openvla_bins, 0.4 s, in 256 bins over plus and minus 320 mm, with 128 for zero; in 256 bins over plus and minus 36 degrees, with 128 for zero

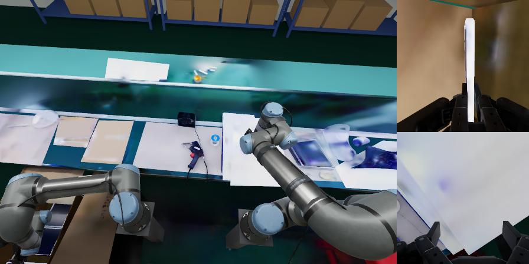R 306 84 1055, -2 57 82, 78 52 -35, 87. L -1002 762 1110, 3 99 11, 1 -11 99, 11. Camera 1079, 2 -57 -82

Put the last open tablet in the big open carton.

128 128 128 128 128 128 255 128 133 135 114 127 128 0
